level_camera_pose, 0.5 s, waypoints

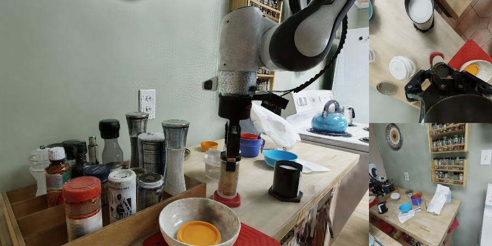R 118 194 516, 0 100 0, -17 0 -99, 48. Camera 292, 1 19 98, 100 -3 0
R529548379500600500483500401048

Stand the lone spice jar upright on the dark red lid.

R529549379500600500483500401009
